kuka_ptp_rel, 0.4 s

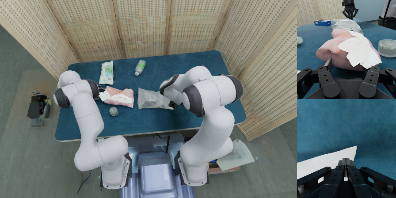R joints 14 11 1 -152 50 160 11, 393 -146 45, 0 27 -96, -100 -2 0, 1. L joints 20 61 19 -84 -59 71 120, 509 363 43, -13 -96 -25, -98 16 -10, 59. Camera -169 15 1194, 47 0 -88, -3 -100 -2

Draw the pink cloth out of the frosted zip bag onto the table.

R: PTP_REL {A1 -0.01, A2 -0.16, A3 0.00, A4 -0.06, A5 -0.25, A6 -0.07, A7 0.26}
R: GRIP(0.0)
L: PTP_REL {A1 4.44, A2 4.88, A3 -0.26, A4 9.65, A5 1.08, A6 -3.77, A7 -2.22}
L: GRIP(20.3)
